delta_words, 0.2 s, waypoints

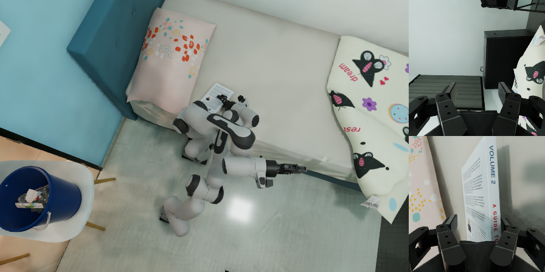R 104 1467 669, -55 55 63, 37 83 -41, 59. L 411 1055 157, 100 0 -5, 0 100 0, 60. Camera 1742, 0 96 28, 100 0 0

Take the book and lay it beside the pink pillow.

R right 23 up 1 near 25 tipnear 2 ccw 1 tipright 1 L right 0 close 1
